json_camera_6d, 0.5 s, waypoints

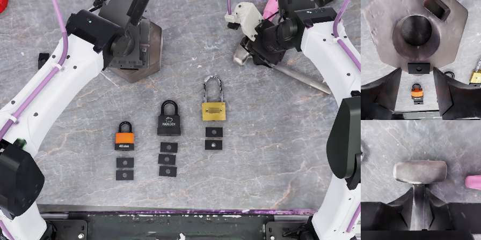R 192 -160 867, -41 0 91, 44 -88 19, 22. L -120 -136 787, 0 -17 99, 100 5 0, 59. Camera 851, 0 -15 -99
{"right": {"position": [0.192, -0.160, 0.867], "rotation": [-0.801, -0.480, -0.357, 0.439, -0.877, 0.194], "gripper": 0.022}, "left": {"position": [-0.120, -0.136, 0.787], "rotation": [0.047, -0.984, -0.172, 0.999, 0.047, 0.003], "gripper": 0.059}}

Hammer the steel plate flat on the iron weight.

{"right": {"position": [0.193, -0.153, 0.865], "rotation": [-0.802, -0.493, -0.337, 0.447, -0.870, 0.211], "gripper": 0.000}, "left": {"position": [-0.120, -0.136, 0.788], "rotation": [0.047, -0.984, -0.172, 0.999, 0.047, 0.003], "gripper": 0.060}}
